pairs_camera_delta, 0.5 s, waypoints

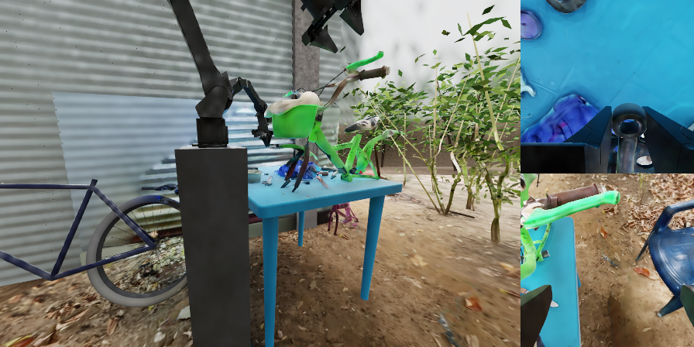R 221 -346 450, 73 60 32, 26 19 -95, 86. L 47 -190 1158, 21 97 15, 54 -24 81, 17. Camera 205, 0 -98 -19

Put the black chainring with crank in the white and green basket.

R: position x=+3 y=+3 z=-13 rotation rx=-0.1 ry=+2.5 rz=+0.5 grip=+1 | L: position x=-1 y=-25 z=-18 rotation rx=+2.1 ry=+6.0 rz=+0.1 grip=-17
